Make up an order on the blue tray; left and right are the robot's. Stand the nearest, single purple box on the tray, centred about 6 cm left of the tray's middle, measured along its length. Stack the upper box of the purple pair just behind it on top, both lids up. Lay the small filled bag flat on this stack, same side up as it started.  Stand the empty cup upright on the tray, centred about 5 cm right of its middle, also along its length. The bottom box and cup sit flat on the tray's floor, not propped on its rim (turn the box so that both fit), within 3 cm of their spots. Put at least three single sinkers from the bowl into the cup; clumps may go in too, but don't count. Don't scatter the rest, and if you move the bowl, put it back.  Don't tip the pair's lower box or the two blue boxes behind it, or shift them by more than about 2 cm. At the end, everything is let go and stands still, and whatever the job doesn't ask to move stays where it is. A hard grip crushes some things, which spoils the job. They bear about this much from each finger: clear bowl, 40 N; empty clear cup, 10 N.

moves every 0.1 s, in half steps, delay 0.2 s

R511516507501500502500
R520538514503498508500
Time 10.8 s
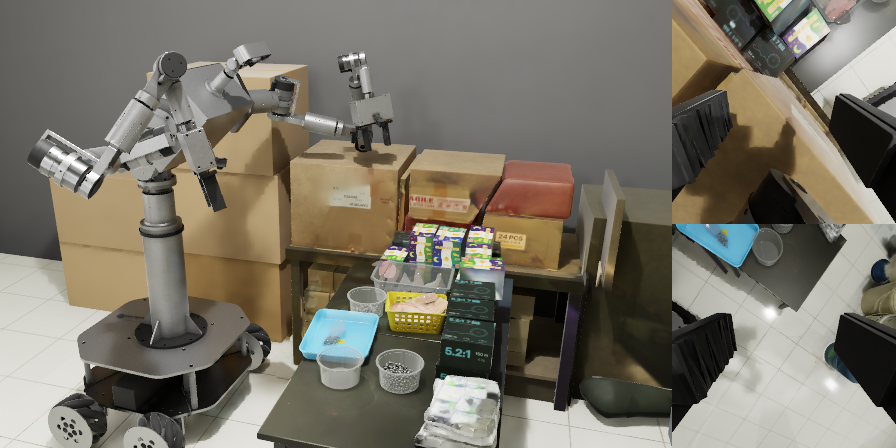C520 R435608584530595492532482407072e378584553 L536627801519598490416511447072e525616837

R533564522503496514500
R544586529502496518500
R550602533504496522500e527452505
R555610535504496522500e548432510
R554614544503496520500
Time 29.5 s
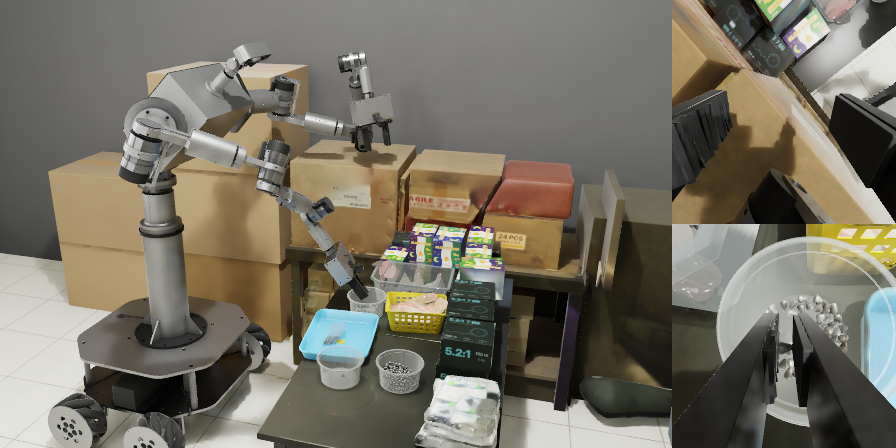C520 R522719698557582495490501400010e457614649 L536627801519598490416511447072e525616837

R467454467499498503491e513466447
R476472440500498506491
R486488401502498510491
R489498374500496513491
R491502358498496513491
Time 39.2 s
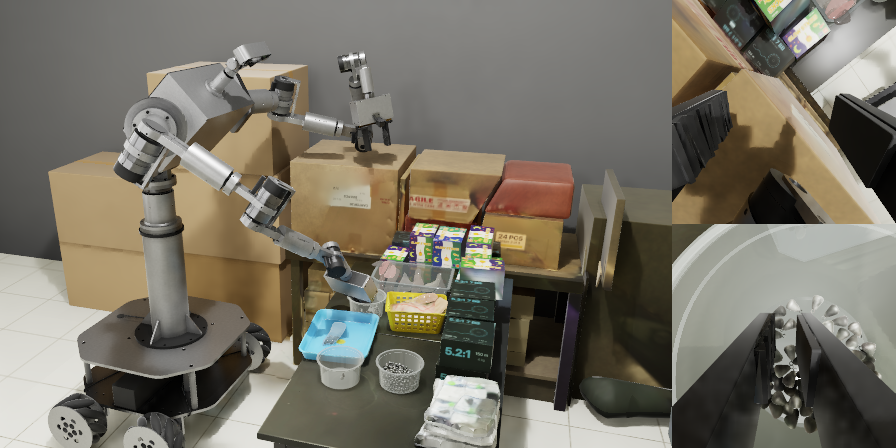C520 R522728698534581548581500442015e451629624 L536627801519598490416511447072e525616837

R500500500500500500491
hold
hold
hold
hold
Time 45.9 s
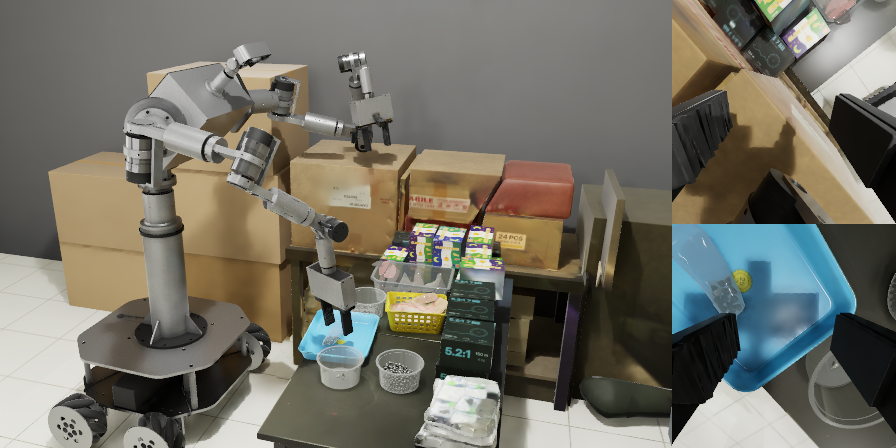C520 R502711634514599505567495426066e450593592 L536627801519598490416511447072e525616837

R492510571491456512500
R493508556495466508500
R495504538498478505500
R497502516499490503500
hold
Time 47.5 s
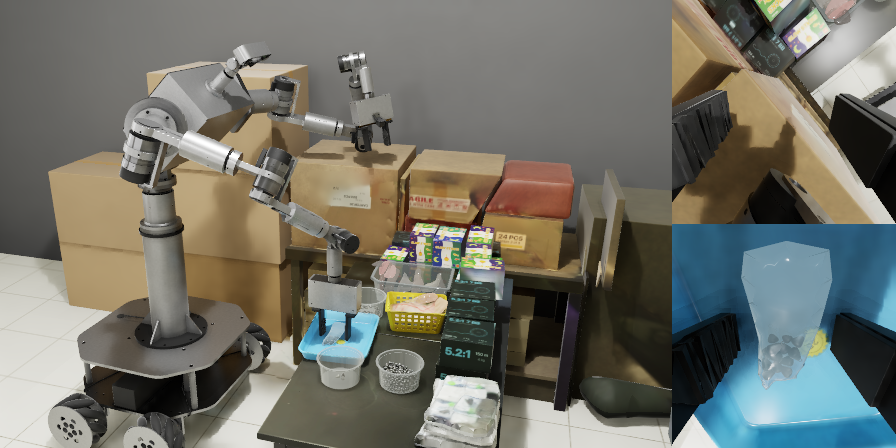C520 R499729653501600500594499466065e457610616 L536627801519598490416511447072e525616837

R500500500500500500495
R500500500500500500491
R500500500500500500495
R500500500500500500491
R500500500500500500495
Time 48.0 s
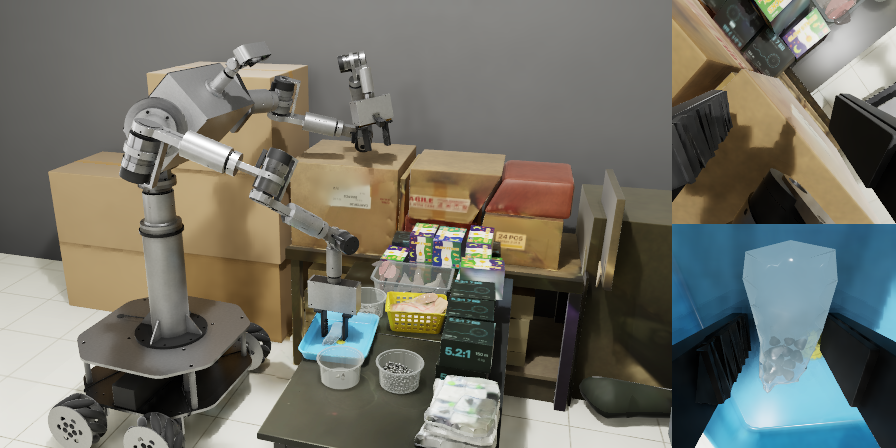C520 R499729654501600500594499466051e457610616 L536627801519598490416511447072e525616837

R500500500500500500491
R500500500500500500495
R500500500500500500491
R500500500500500500495
R500500500500500500491
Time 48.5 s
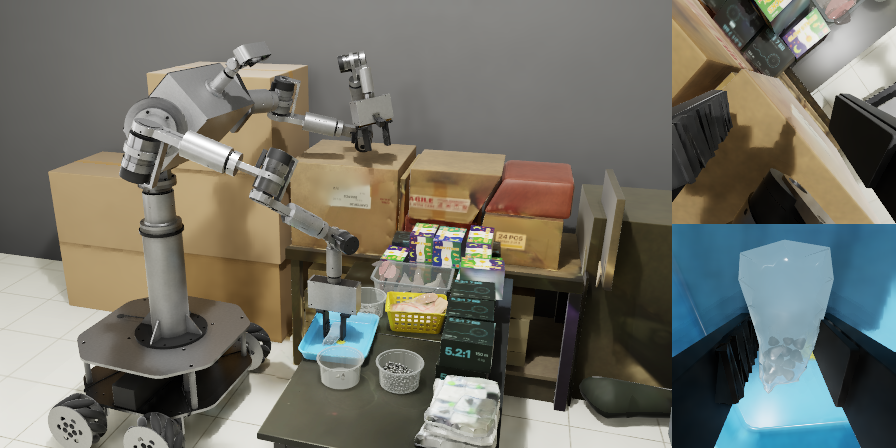C520 R499729654501600500594499466037e457610616 L536627801519598490416511447072e525616837

R500500500500500500495
R500500500500500500491
R500500500500500500495
R500500500500500500495
R500500500500500500495
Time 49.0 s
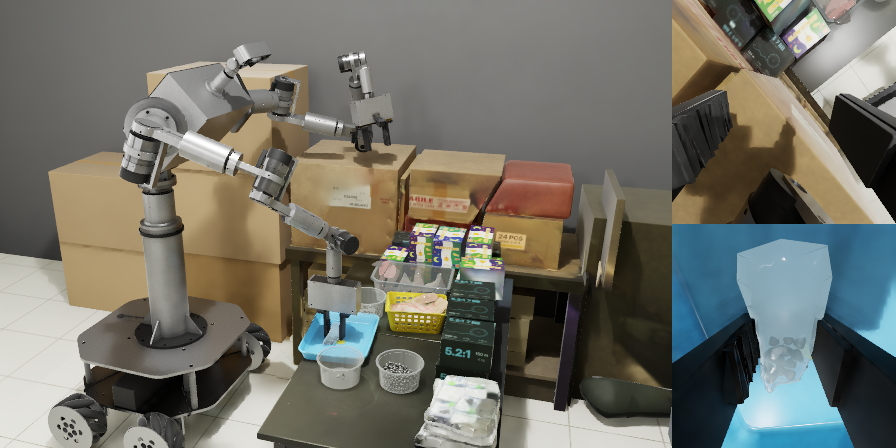C520 R499729654501600500594499466035e457610616 L536627801519598490416511447072e525616837

R500500500500500500506
hold
hold
R500478500
R500456500
R502432493500508500500
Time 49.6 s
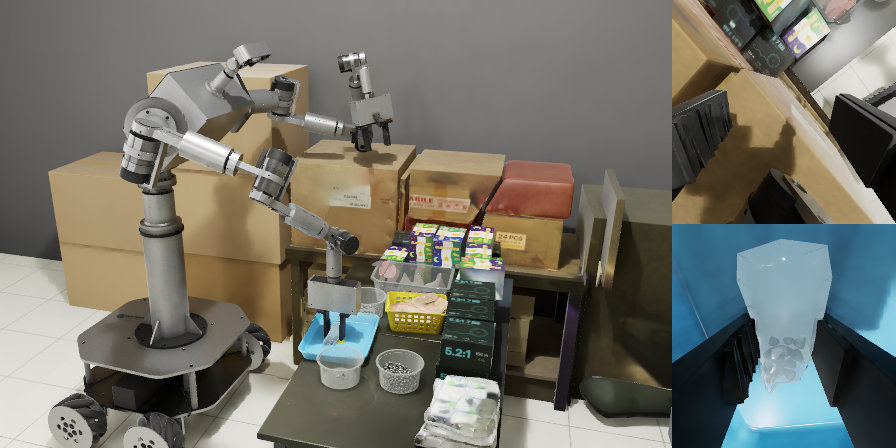C520 R499729654501600500594499466035e457610616 L536627801519598490416511447072e525616837

R503416486500518500500
R505436479501526497500
R504460475501532497500
R502472470500538500500
R503478467500542500500
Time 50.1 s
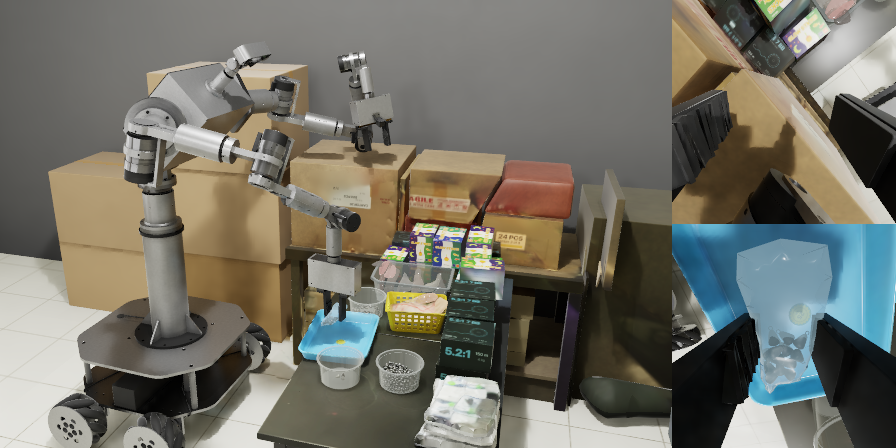C520 R499713652501600501589499454035e458598609 L536627801519598490416511447072e525616837

R502482463500548500500
R500482460500552500500
R502482459500554500500
R501482457500556500500
R500482458500554500500
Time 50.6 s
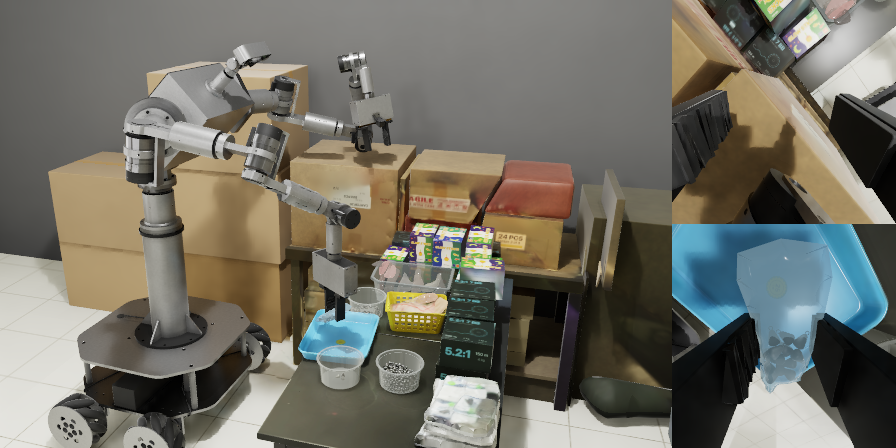C520 R499707642501600501560500420035e456593601 L536627801519598490416511447072e525616837

R502482459500554500500
R502482459500554500500
R500484458500554500500
R500484460500552500500
R500484460500552500500
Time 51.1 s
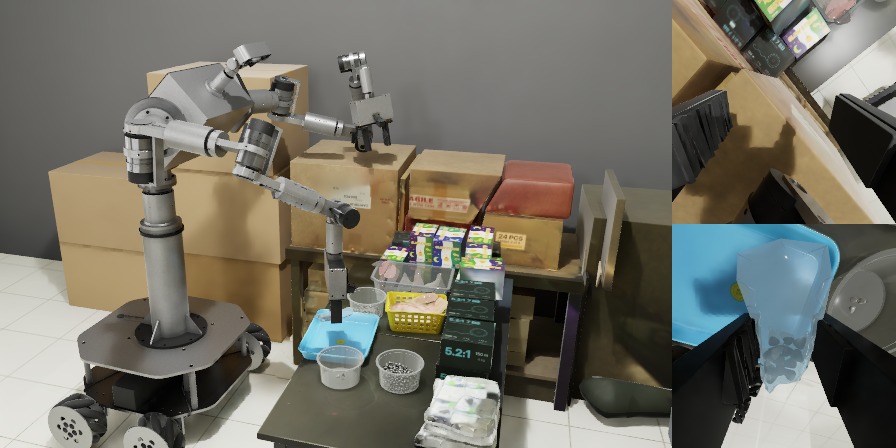C520 R499702630501600500504500400035e452589593 L536627801519598490416511447072e525616837

R502488470500538500500
R501492480500524500500
R501496491500512500500
hold
hold
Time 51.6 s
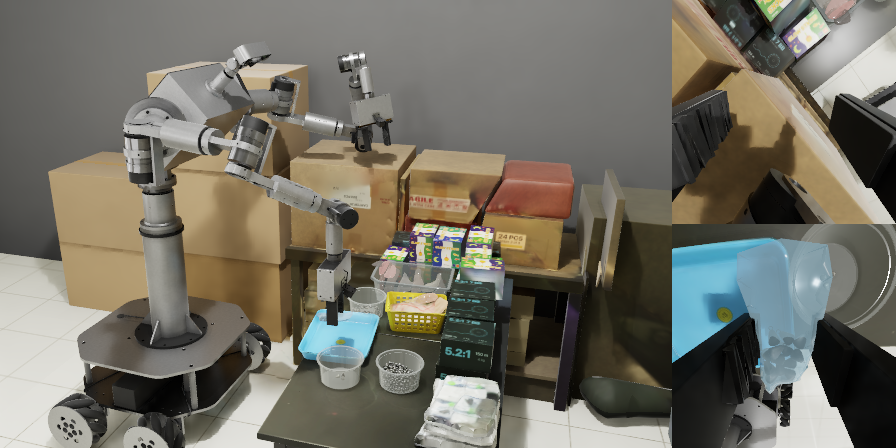C520 R499699622501600500468500405035e449586589 L536627801519598490416511447072e525616837

hold
L499502496e499500498
L497504486501506502500e502498495
L494508472504512505500e504494488
L490514459507516508500e506492481
L484520449508522510500e506490476
L478524440510526511500e507488472
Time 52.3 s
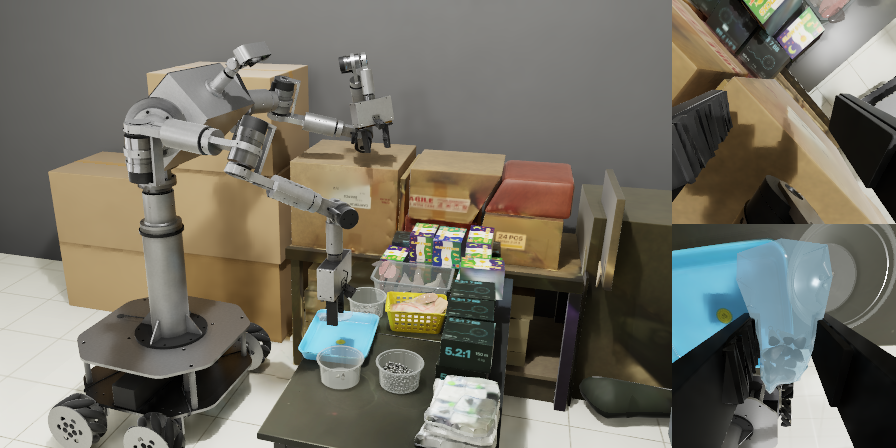C520 R499699622501600500468500405035e449586588 L536628798517598491414510450072e525616836

L474530433511528513500e507486466
L470536428512530515500e507486461
L465544426514532516500e506482457
L461550427517530517500e506480453
L458554430517530517500e505480449
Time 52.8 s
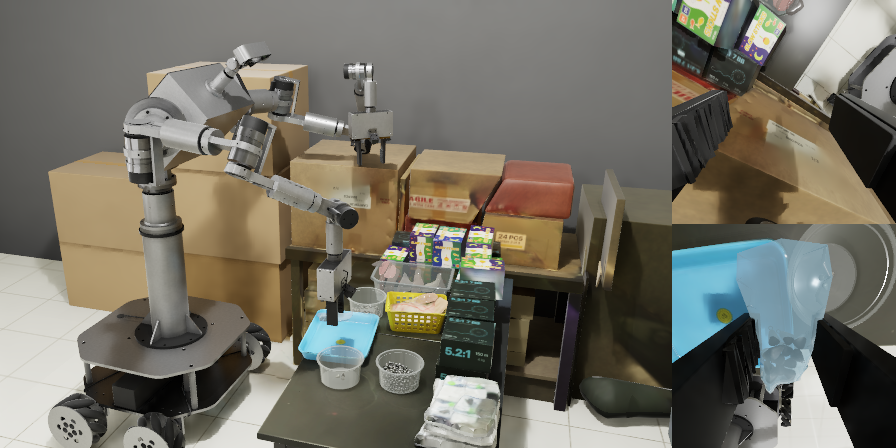C520 R499699622501600500468500405035e449586588 L528637778501600498402501478072e527612826

L457560433516530515500e502480446
L458568437516526515500e499478445
L461572444516522514500e497478444
L467574455517520511500e494476443
L476578462516520509500e493476441
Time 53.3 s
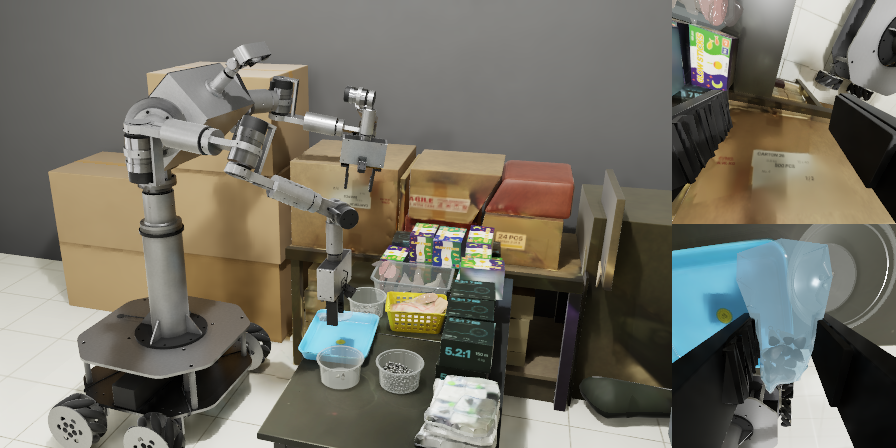C520 R499699622501600500468500405035e449586588 L516654758487598514401486504072e527606812

L486580467515516505500e490476442
L495580474513512502500e488476443
L509578484512512498500e487478445
L522576490512510493500e485480446
L533570492510508492500e481480447
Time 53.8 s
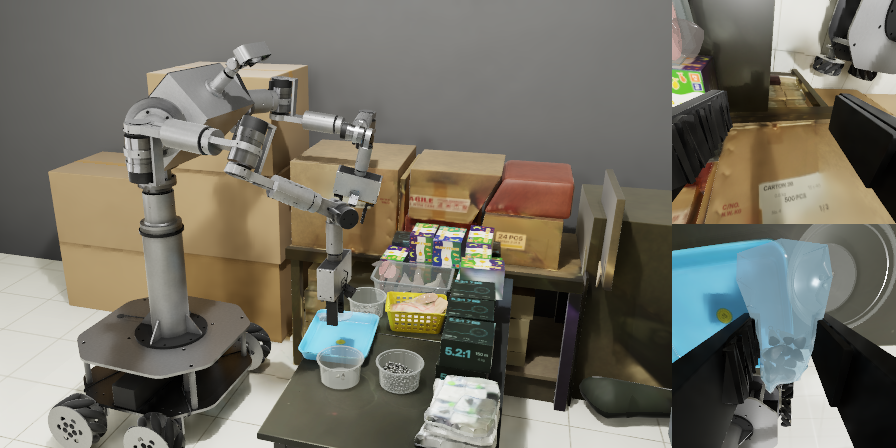C520 R499699622501600500468500405035e449586588 L511674749483595528404478517072e526601798

L545562496507510489500e483480453
L558554500506508487500e483484457
L563544503505508485500e481486460
L565534502505508483500e483486464
L565526502503508486500e481490466
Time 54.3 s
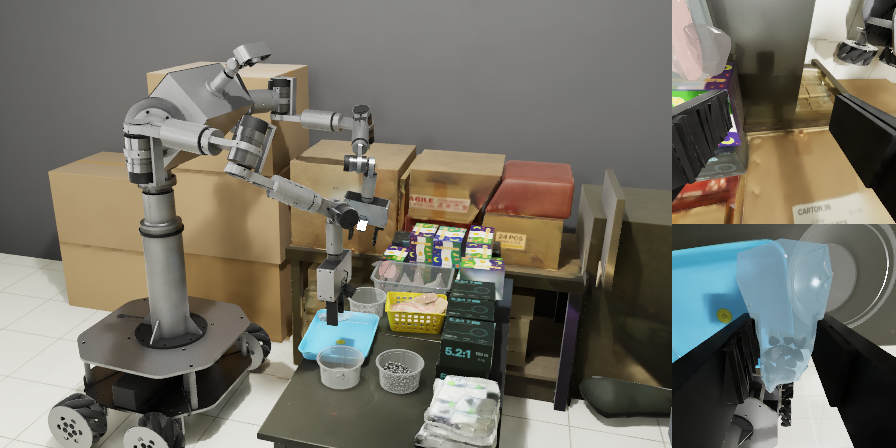C520 R499699622501600500468500405035e449586588 L523694747495593536404486525072e521595784

L563518503503506486500e486490473
L558510502502506487500e487492477
L547506500500506489500e490492484
L534502500501504491500e493496488
L519502500e495498493
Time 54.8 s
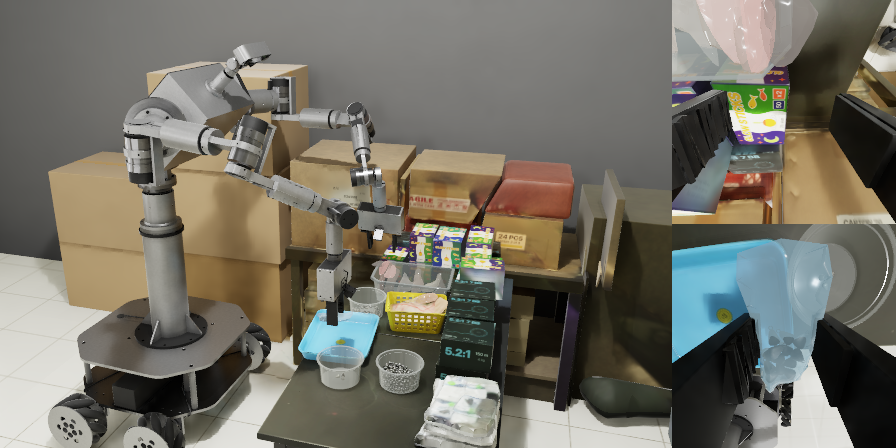C520 R499699622501600500468500405035e449586588 L540699747510592538405497531072e517593777

L507500502e499500496
hold
hold
hold
hold
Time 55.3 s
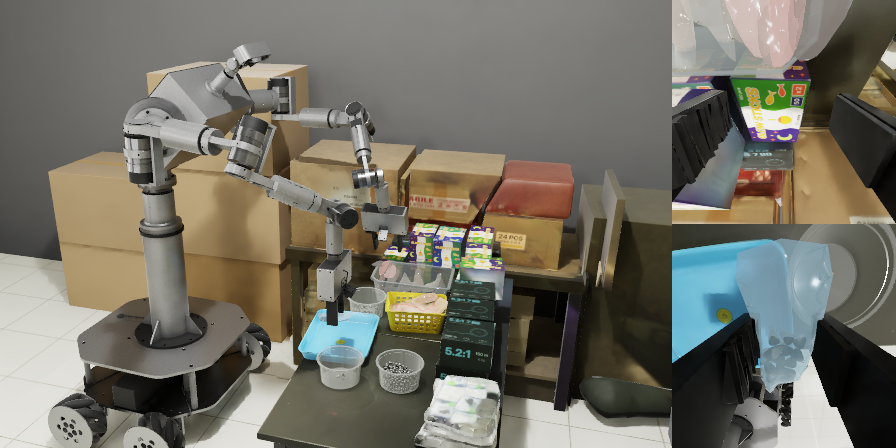C520 R499699622501600500468500405035e449586588 L543700747513592538405500533072e516592775

L506510506
L513520512497498503500
L512524515
L514524514499500503500
L511520507
L507516502
L502510499
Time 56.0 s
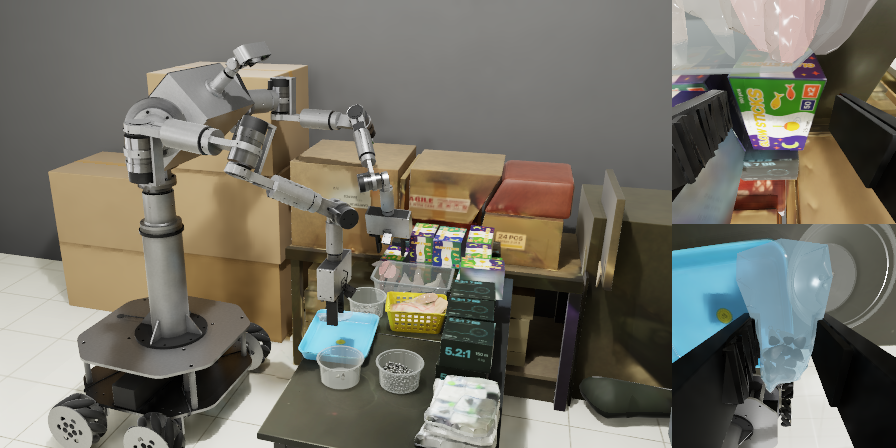C520 R499699622501600500468500405035e449586588 L547704750511592536405499532072e517595777

hold
hold
hold
L500508500
L500518500
L498512501
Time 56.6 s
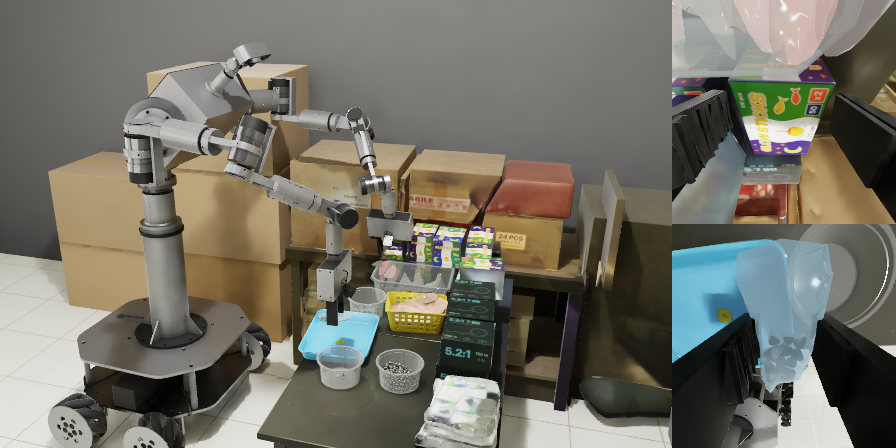C520 R499699622501600500468500405035e449586588 L547706750511592536405499532072e517597777

hold
hold
hold
L500504500
L500510500
L500512500
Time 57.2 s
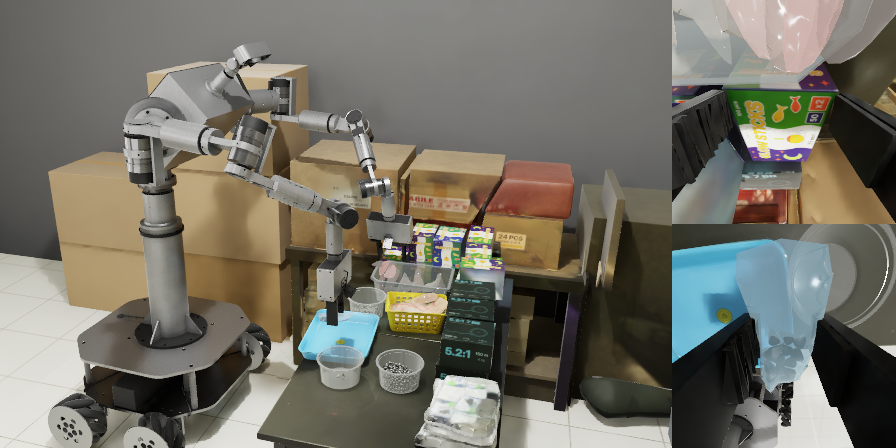C520 R499699622501600500468500405035e449586588 L547708750511592536405499532072e516599776

L500510500
L500510500
L500500500
L500500500
hold
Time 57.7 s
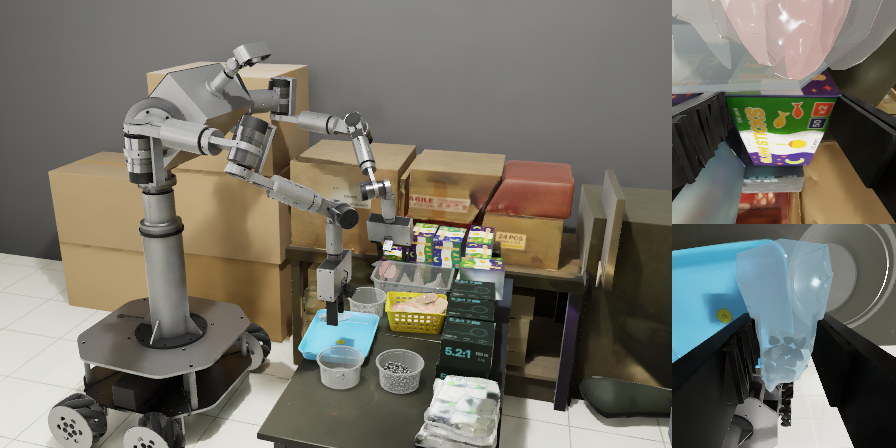C520 R499699622501600500468500405035e449586588 L547710749511592537406498533072e515600775

hold
L498500501
L498498501
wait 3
L500490500
L500480500
L500478500
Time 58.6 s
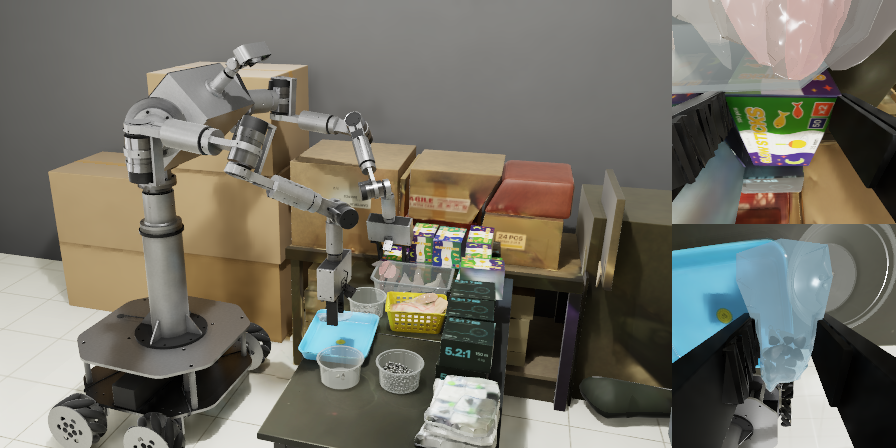C520 R499699622501600500468500405035e449586588 L547710750511592537406498533072e515600776

L502476499
L502486499
hold
hold
hold
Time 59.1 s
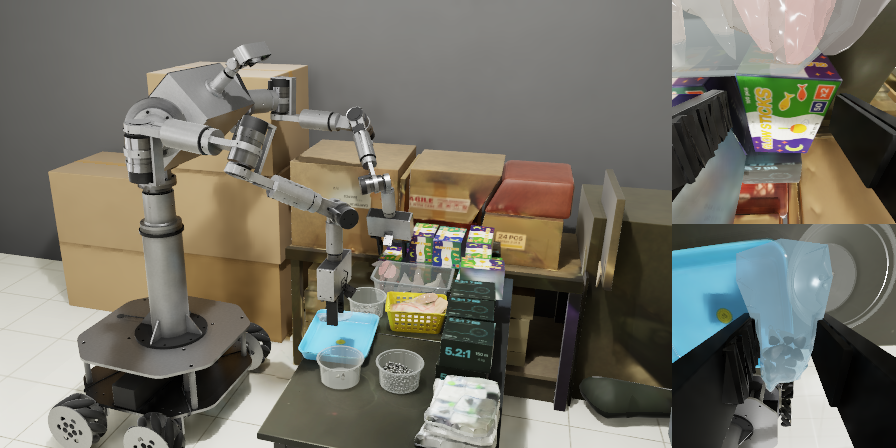C520 R499699622501600500468500405035e449586588 L547706750511592537405499532072e517596777

L490496502500504500500
L480490503500508500500
L492500501
L506514498
L504512499
L500504500
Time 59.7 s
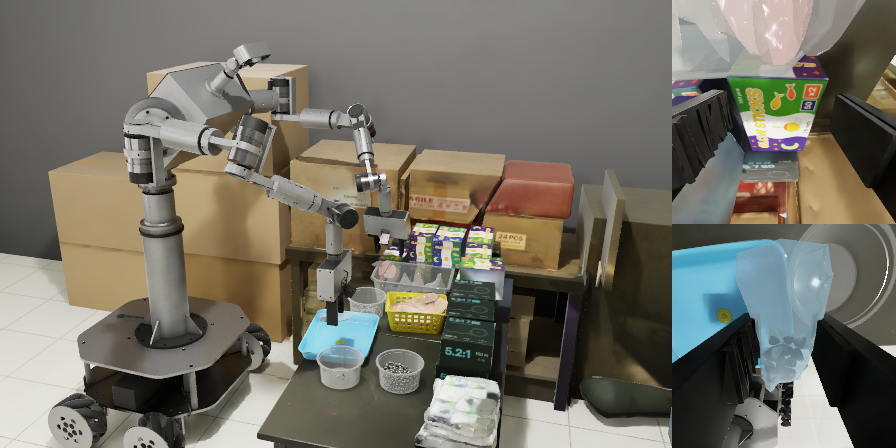C520 R499699622501600500468500405035e449586588 L545705750512593536406499535072e518594778

hold
hold
L500510500
L500518500
L498512501
hold
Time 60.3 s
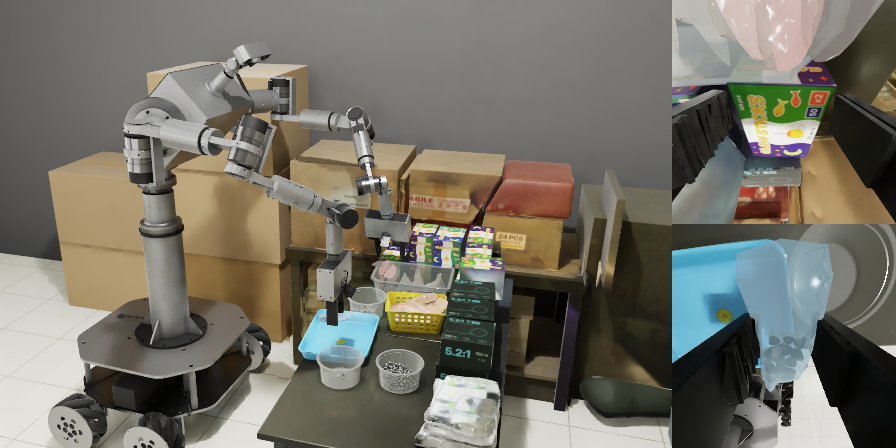C520 R499699622501600500468500405035e449586588 L546707750512593536406499535072e517596777

hold
hold
L502502499
L502504499
hold
hold
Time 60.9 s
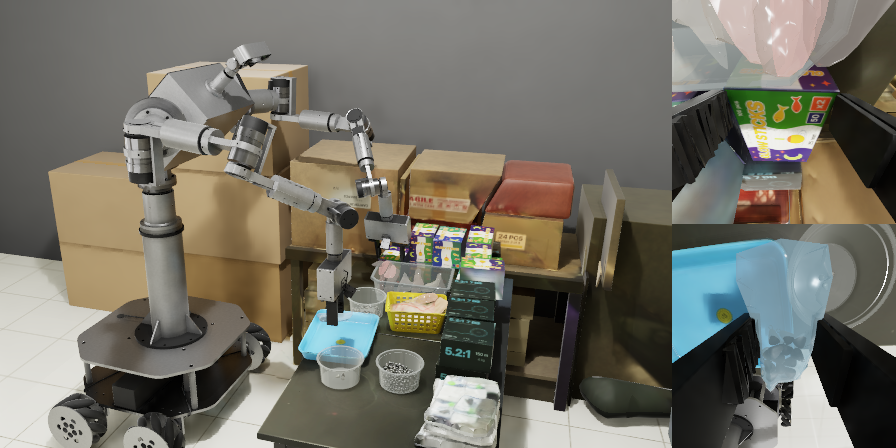C520 R499699622501600500468500405035e449586588 L546709750512592536406499535072e516598777

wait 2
L500504500
L502508499
L500510500
L500510500
L500510500
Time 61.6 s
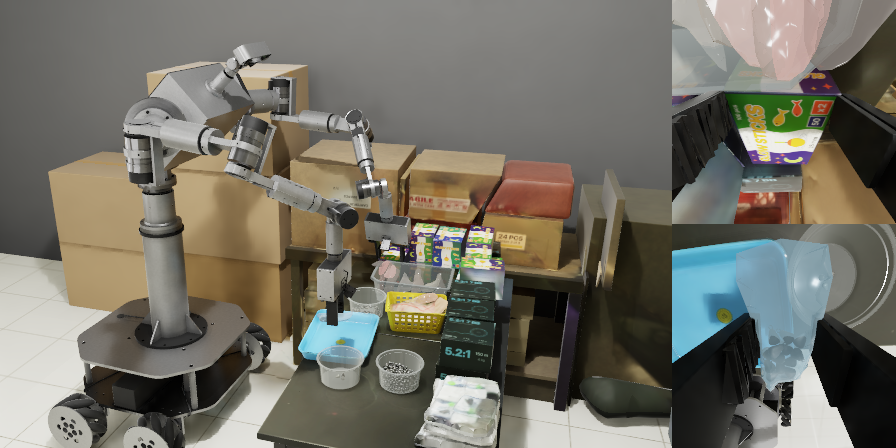C520 R499699622501600500468500405035e449586588 L546710749512592536406499535072e516599776

L500500500
L500500500
hold
L500500500
L498498501
L498498501
hold
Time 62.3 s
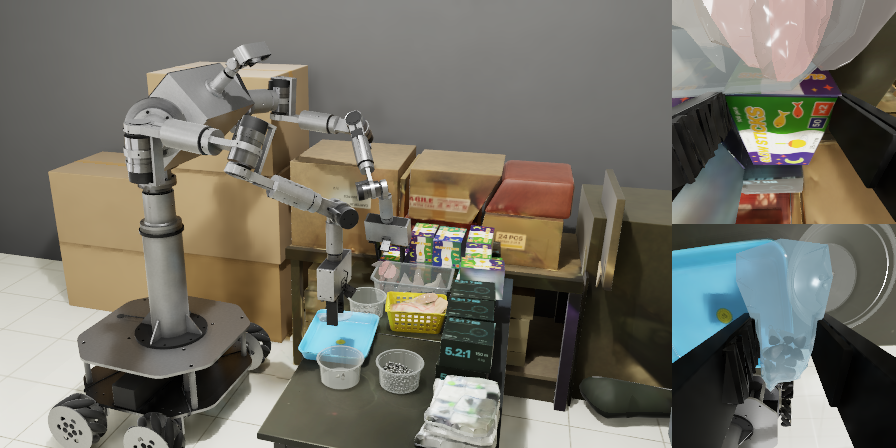C520 R499699622501600500468500405035e449586588 L546710749512592536407498536072e515599776

hold
hold
L500490500
L500480500
L500476500
L502476499
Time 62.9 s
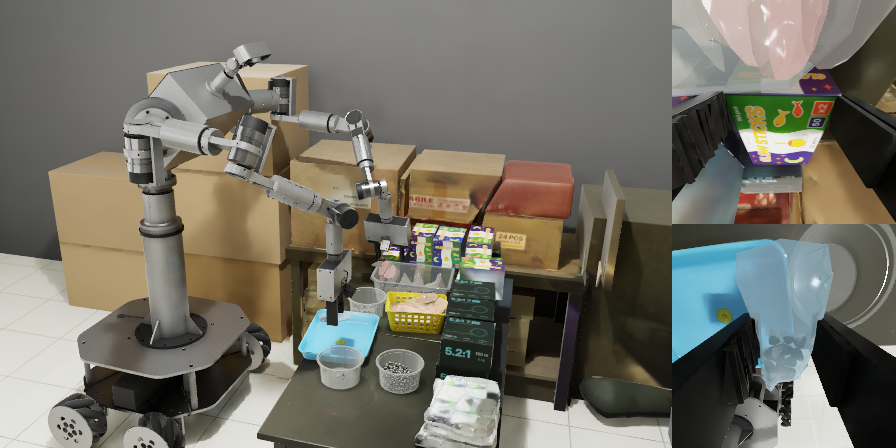C520 R499699622501600500468500405035e449586588 L545709749512592536407498536072e516598776

L502488499
hold
hold
hold
L492494503
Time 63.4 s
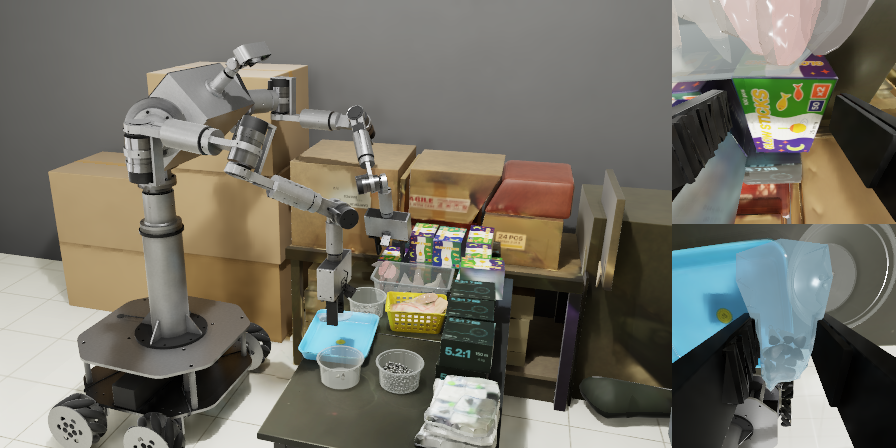C520 R499699622501600500468500405035e449586588 L546706749512592536407499536072e517595777

L484490504499496503500
L496502499
L508516497
L504512499
L500504500
hold
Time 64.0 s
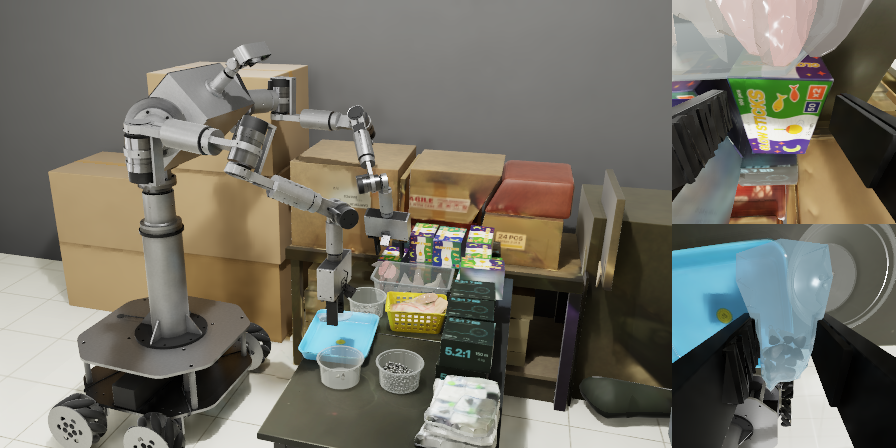C520 R499699622501600500468500405035e449586588 L545706750511593536406498534072e517596778

hold
hold
L500510500
L500520500
L498512501
hold
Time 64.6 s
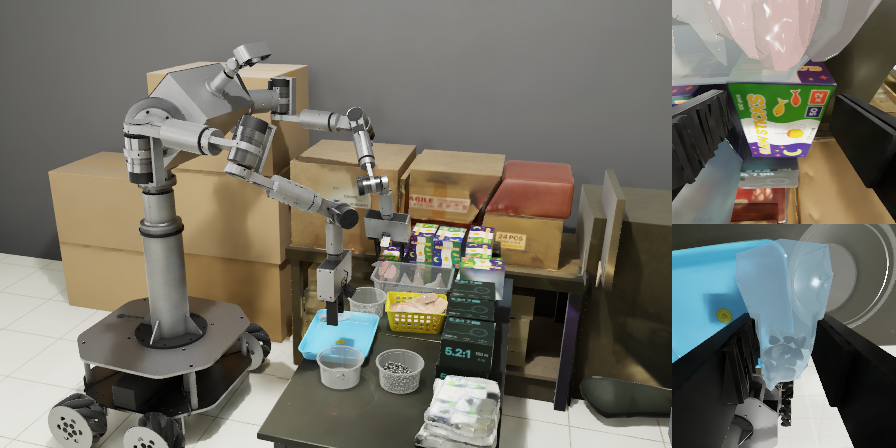C520 R499699622501600500468500405035e449586588 L545708749511593536406498534072e517597777

hold
hold
L502500499
hold
hold
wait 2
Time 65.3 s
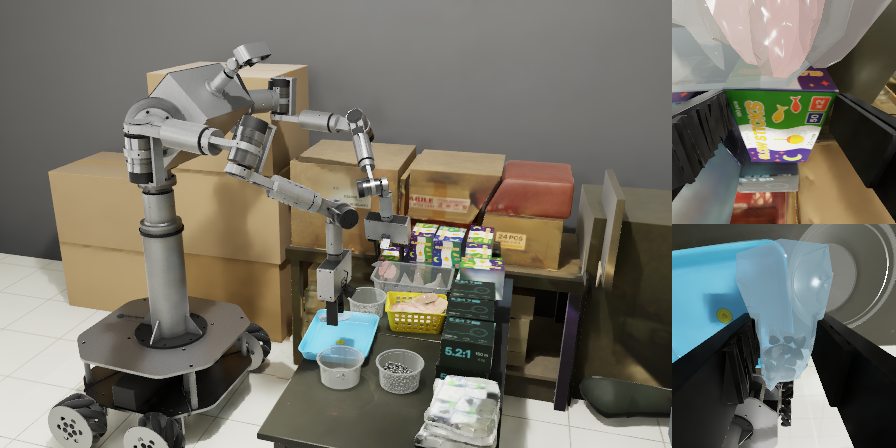C520 R499699622501600500468500405035e449586588 L545709749511593536406498534072e516598777

hold
L502506499
L502510499
L498510501
L498510501
L498512501
L501512502
L500500500
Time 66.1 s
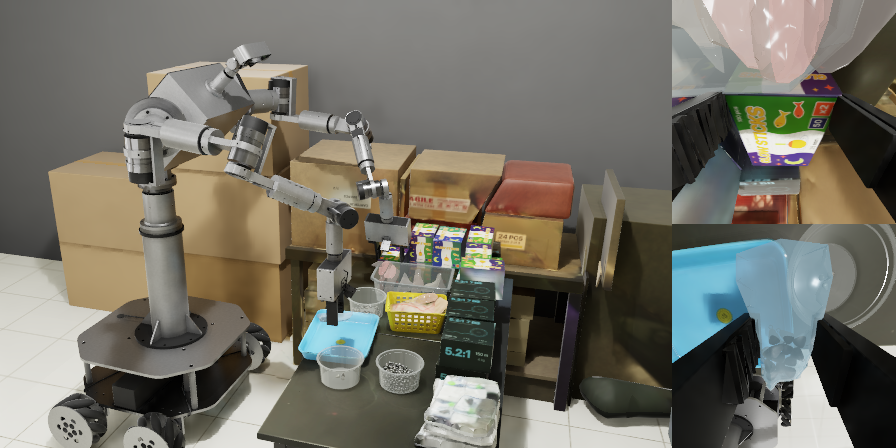C520 R499699622501600500468500405035e449586588 L545710749511593536406498534072e516600776

L500500500
L501504502
L500500500
L500498500
hold
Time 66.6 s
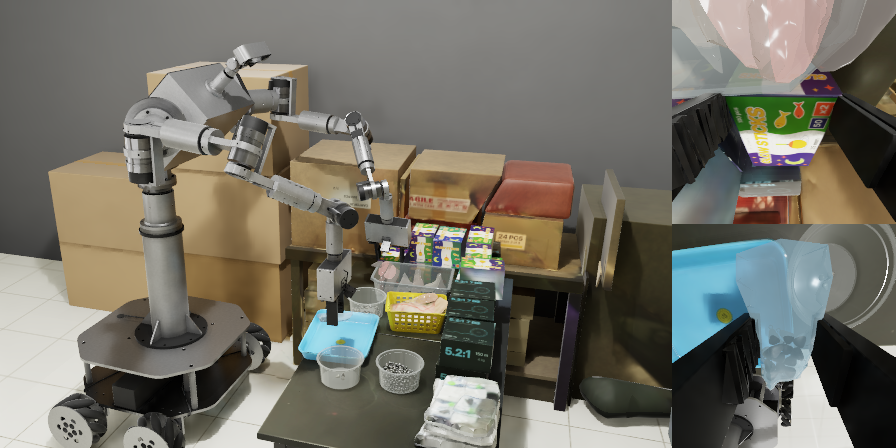C520 R499699622501600500468500405035e449586588 L545711749511593536406497535072e515600776

L498490501
L498480501
L502478499
L502476499
L500486500
hold
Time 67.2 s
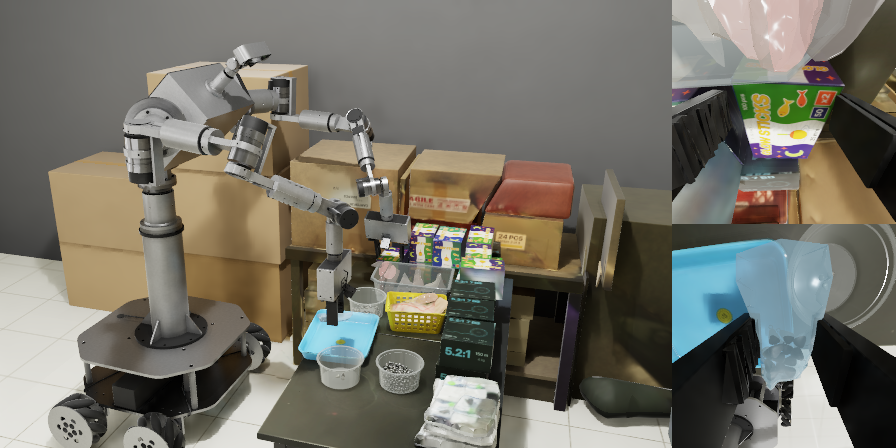C520 R499699622501600500468500405035e449586588 L545708749511593536406498534072e516597777

hold
hold
L490496502500504500500
L480490503501508497500
L492502501
L507516495
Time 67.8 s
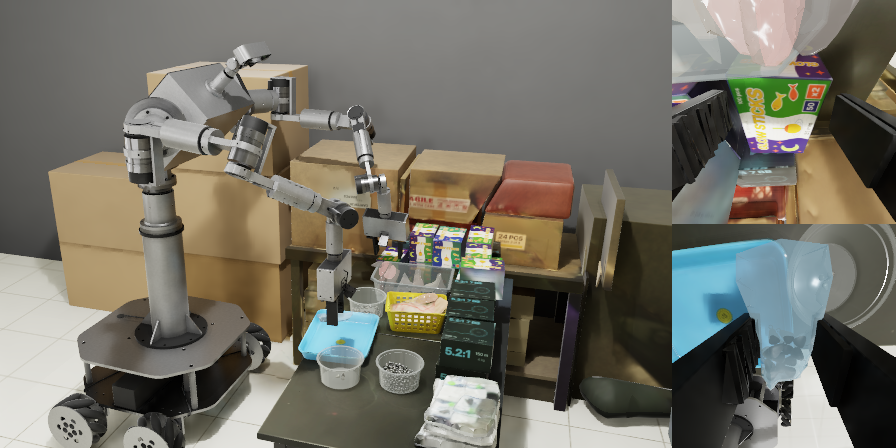C520 R499699622501600500468500405035e449586588 L544706750511593536406497535072e517595778

L506512498
hold
hold
hold
L500508500
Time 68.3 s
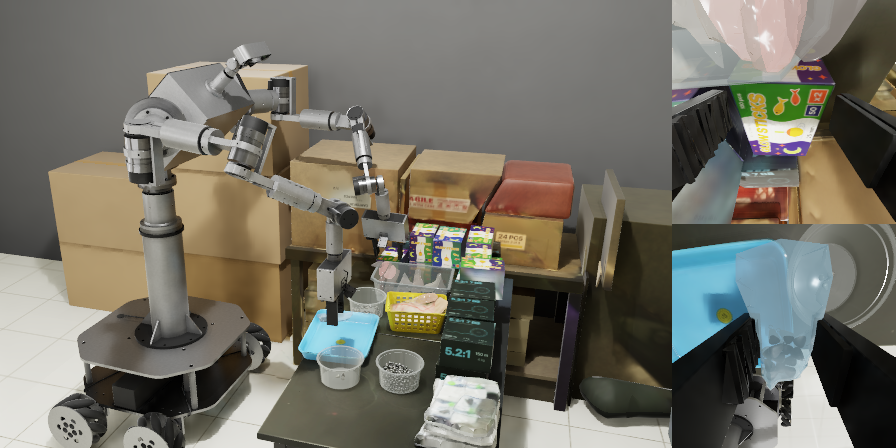C520 R499699622501600500468500405035e449586588 L544707749513592536407499537072e517596777

L500516500
L498512501
hold
hold
hold
L502500499
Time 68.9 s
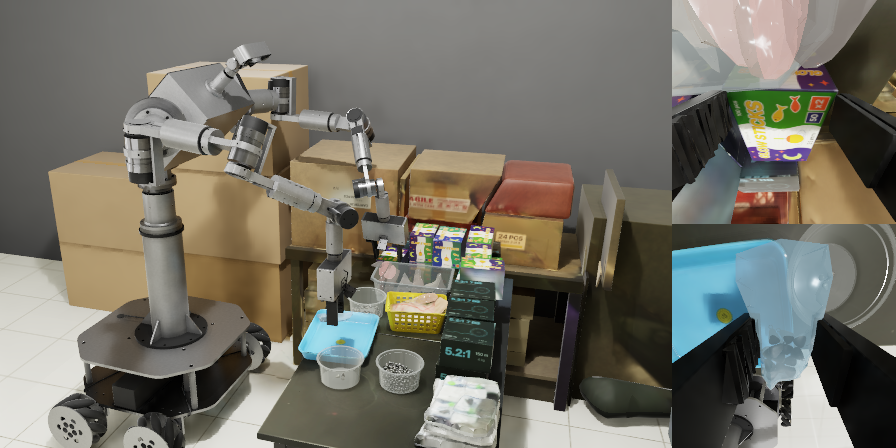C520 R499699622501600500468500405035e449586588 L544709749513592536407499537072e516597777

hold
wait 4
L500506500
L500510500
L500510500
L500510500
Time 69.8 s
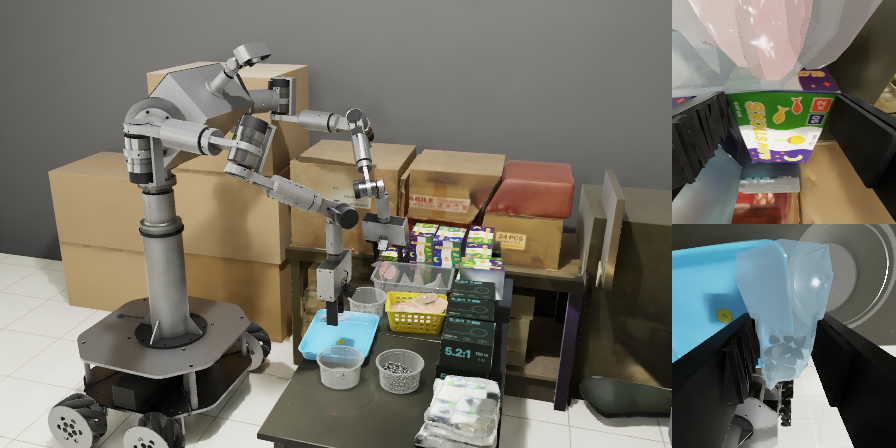C520 R499699622501600500468500405035e449586588 L544710749513592536407499537072e516598776

L500512500
L500500500
L500500500
hold
hold
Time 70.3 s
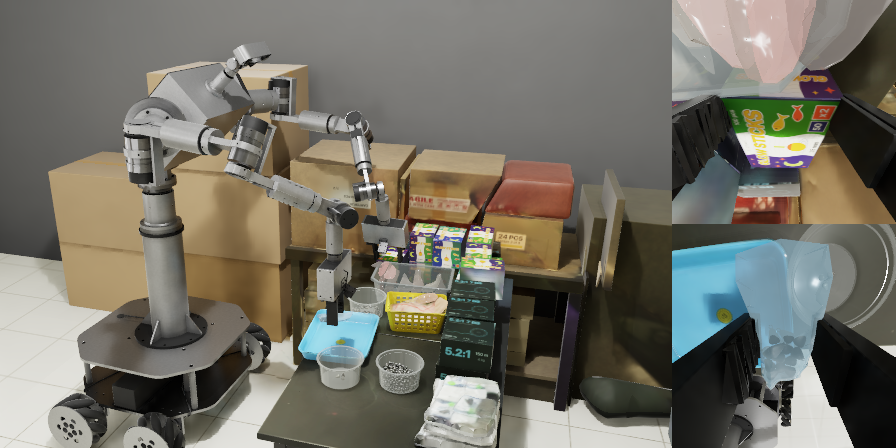C520 R499699622501600500468500405035e449586588 L544712749513592536407499537072e516600776

L500502500
L500504500
L500504500
L500506500
L500506500
hold
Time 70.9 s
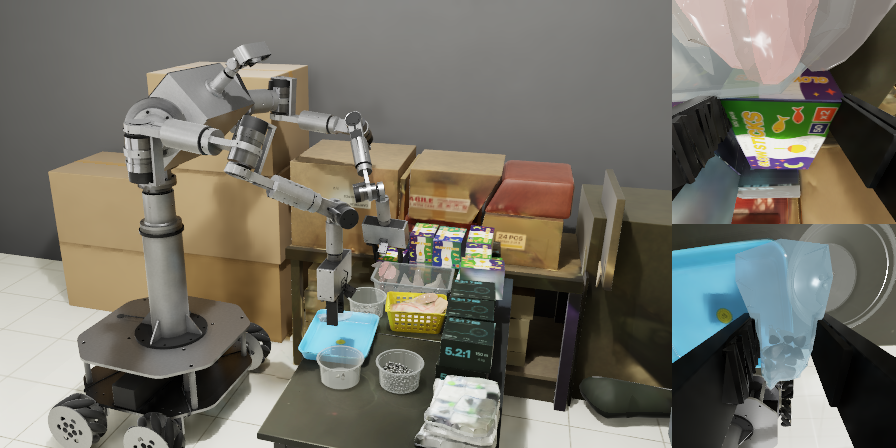C520 R499699622501600500468500405035e449586588 L544712749513592536407499537072e515600776

L497504499
L497506499
L500504500
L500504500
L500506500
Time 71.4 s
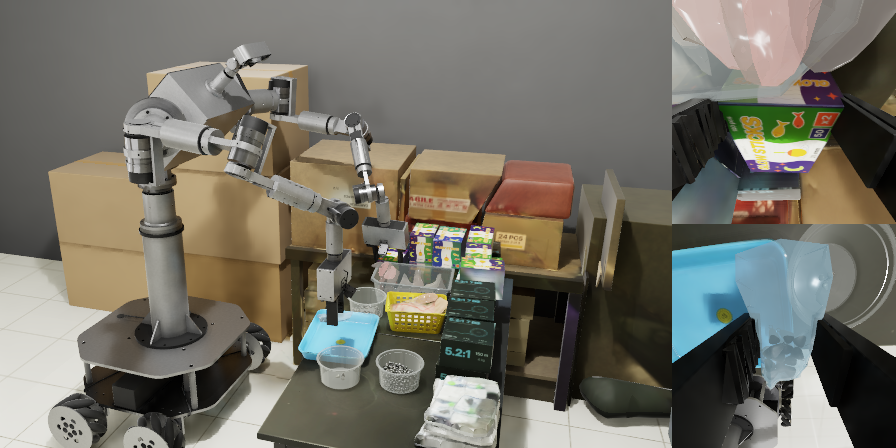C520 R499699622501600500468500405035e449586588 L544713749513592536407499537072e515601775

L500504500
L498504501
L500506500
L500504500
hold
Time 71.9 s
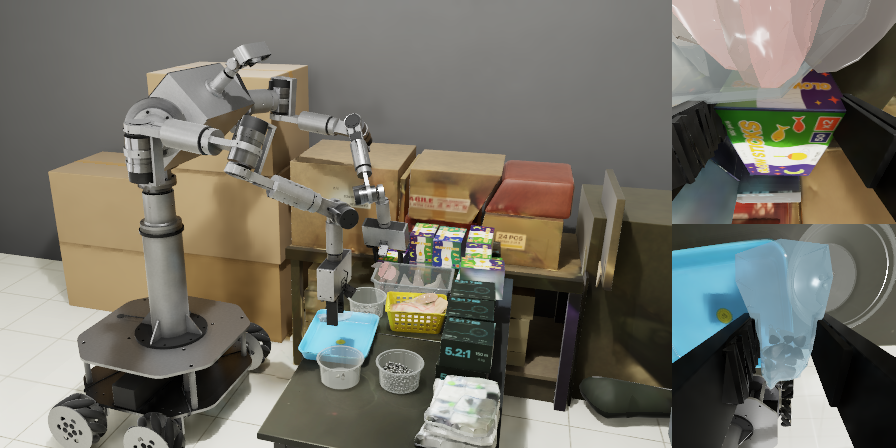C520 R499699622501600500468500405035e449586588 L544714749513592536407499537072e515602775

hold
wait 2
L500502500500500500489
L500502500500500500489
L500502500500500500491
L500500500500500500491
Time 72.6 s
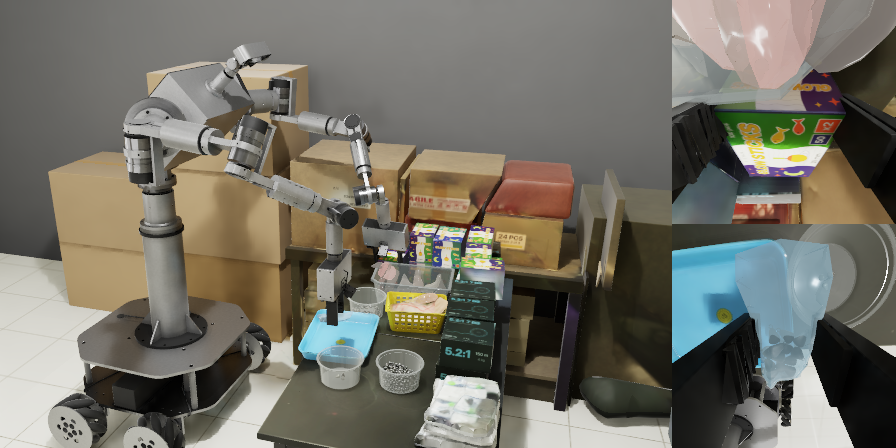C520 R499699622501600500468500405035e449586588 L544714749513592536407499537070e515602775

L497500499500500500491
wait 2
L494484502
L489464504
L484438504
L478420504
L473414497498506501490
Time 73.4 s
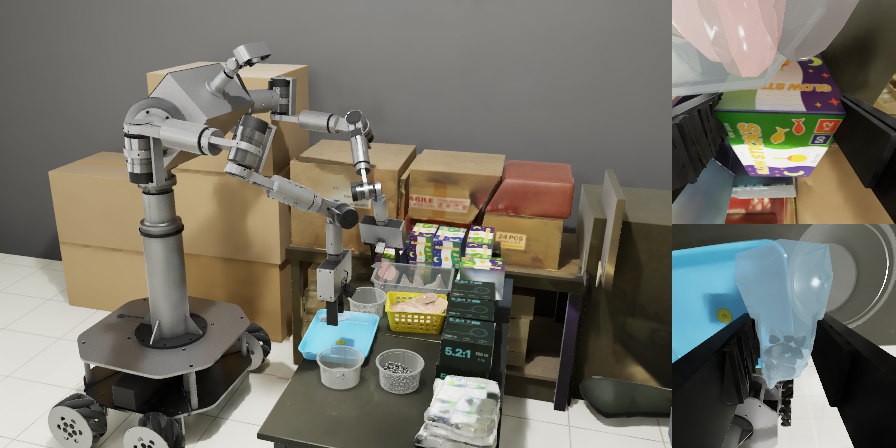C520 R499699622501600500468500405035e449586588 L541710750513592536407498537070e516597776

L469410490498510501490
L462436460497522499490
L458464432495536498490
L450486416495548498490
L450498403495554498490
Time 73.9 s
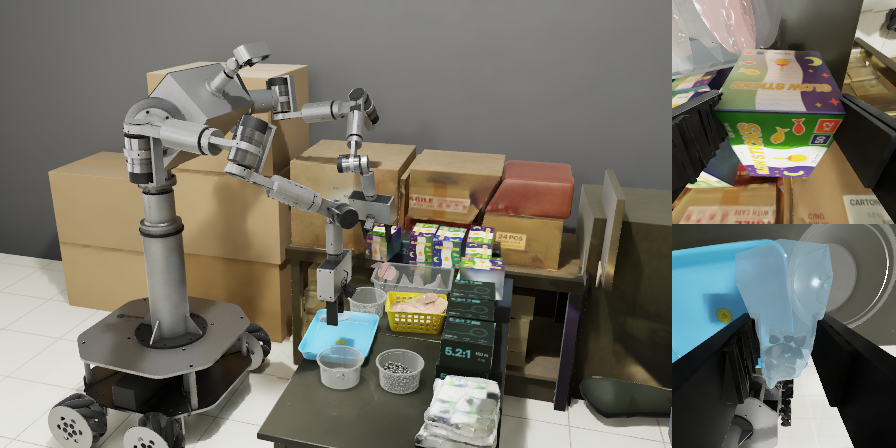C520 R499699622501600500468500405035e449586588 L533690745517593533413499549070e517581778

L448500398495556498490
L446502398497556497490
L444502399497556497490
L444502399496556499490
L447502400496554499490
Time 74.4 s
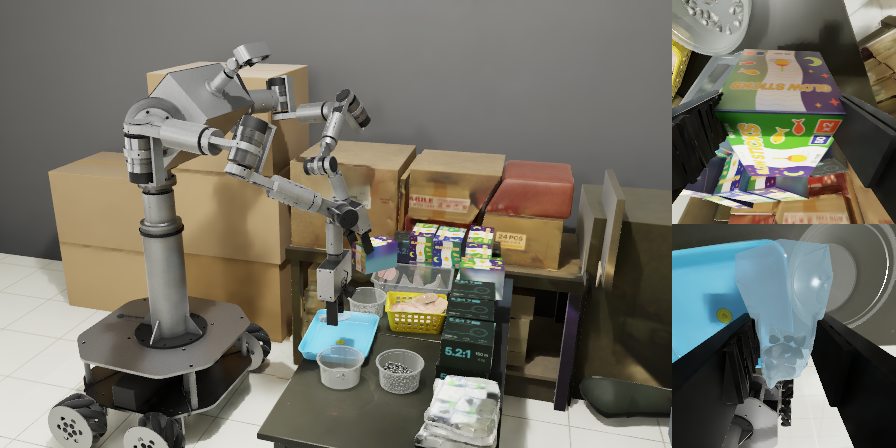C520 R499699622501600500468500405035e449586588 L519689718533593515449504586070e507581765

L447502400495554498490
L446500398495554498490
L444500399495554498490
L448506408495550498490
L454512414497546499490
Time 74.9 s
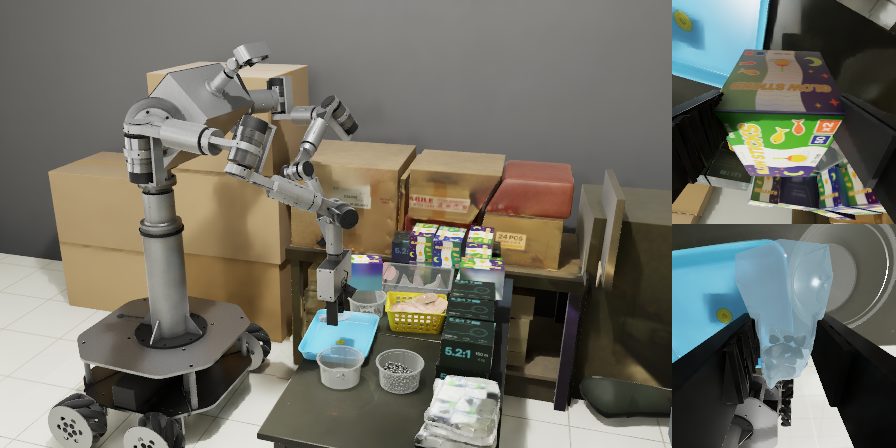C520 R499699622501600500468500405035e449586588 L504690690536593492501508600070e495585755

L466536436497530499490
L477558455497516499490
L487556477500508500490e472564493
L492544490e482554498
L495526498
